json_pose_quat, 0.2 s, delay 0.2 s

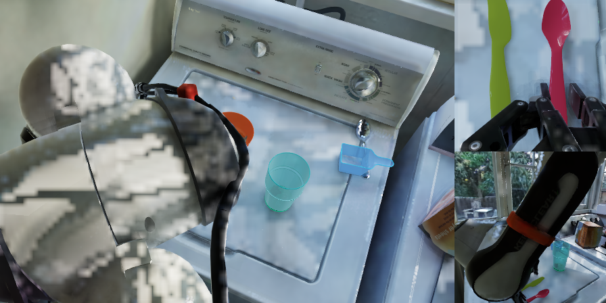R 333 339 19, 4 -47 -88, -100 -9 0, 28. Camera 34 9 839, 48 25 -84, 52 -86 3
{"arm": {"position": [0.333, 0.339, 0.019], "rotation": [0.161, 0.715, -0.656, 0.179], "gripper": 0.028}}

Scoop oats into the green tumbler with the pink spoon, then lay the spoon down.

{"arm": {"position": [0.333, 0.339, 0.034], "rotation": [0.161, 0.716, -0.656, 0.179], "gripper": 0.050}}
